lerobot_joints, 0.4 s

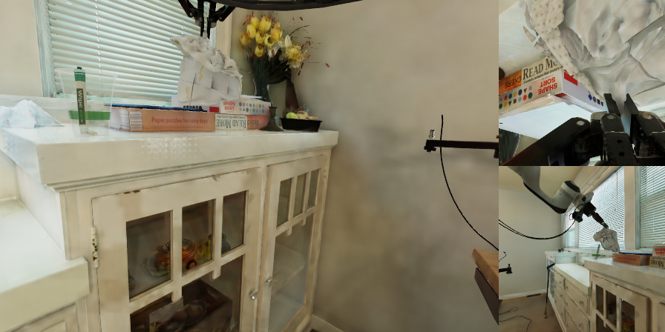R joints 25 19 -16 -84 -39 118 78, 752 13 226, 43 -54 -73, 79 62 0, 9. Camera 396 509 63, 42 -89 -20, -90 -44 6
{"j1.pos": 24.9, "j2.pos": 18.6, "j3.pos": -15.7, "j4.pos": -83.6, "j5.pos": -39.4, "j6.pos": 118.5, "j7.pos": 78.2, "grip.pos": 10}

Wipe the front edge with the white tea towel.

{"j1.pos": 24.1, "j2.pos": 20.1, "j3.pos": -15.5, "j4.pos": -81.4, "j5.pos": -37.2, "j6.pos": 118.8, "j7.pos": 75.3, "grip.pos": 0}
